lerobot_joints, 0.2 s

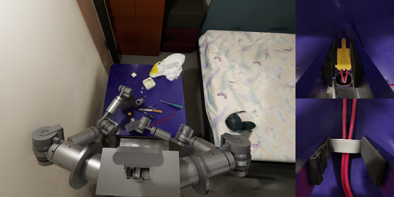R joints 128 -105 -144 -55 1 70 48, 320 125 25, 43 32 -84, 42 -90 -13, 34. L joints 43 108 -91 -43 2 109 -53, 421 164 28, -36 -13 -92, 35 -94 0, 14. Camera -28 -27 1398, 40 1 -92, 5 -100 1
{"right_j1.pos": 128.1, "right_j2.pos": -105.1, "right_j3.pos": -143.7, "right_j4.pos": -55.1, "right_j5.pos": 1.5, "right_j6.pos": 69.8, "right_j7.pos": 48.5, "right_grip.pos": 36, "left_j1.pos": 43.0, "left_j2.pos": 107.9, "left_j3.pos": -91.4, "left_j4.pos": -43.0, "left_j5.pos": 1.5, "left_j6.pos": 108.8, "left_j7.pos": -53.2, "left_grip.pos": 14}

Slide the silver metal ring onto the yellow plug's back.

{"right_j1.pos": 129.2, "right_j2.pos": -105.6, "right_j3.pos": -142.4, "right_j4.pos": -54.0, "right_j5.pos": 3.5, "right_j6.pos": 70.9, "right_j7.pos": 47.0, "right_grip.pos": 24, "left_j1.pos": 44.9, "left_j2.pos": 108.1, "left_j3.pos": -88.6, "left_j4.pos": -46.4, "left_j5.pos": 1.6, "left_j6.pos": 109.4, "left_j7.pos": -54.4, "left_grip.pos": 0}
